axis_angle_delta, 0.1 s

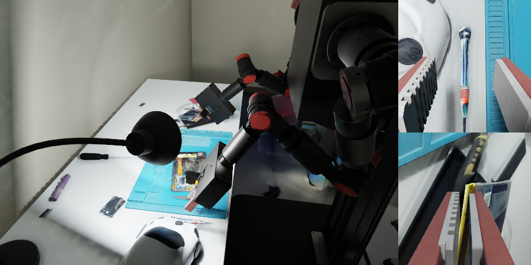R 401 -198 45, 67 -18 -72, 70 -18 69, 5. L 324 294 78, 51 3 -86, 4 -100 -1, 33. Camera 214 792 608, 15 -83 -53, -98 -18 0

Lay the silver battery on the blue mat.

right position: 1.0 -0.2 1.4; rotation: 0.15 -0.98 -0.08 0.5; gripper: 0.0
left position: -0.2 0.1 -0.2; rotation: 0.34 0.03 -0.94 0.1; gripper: 3.1
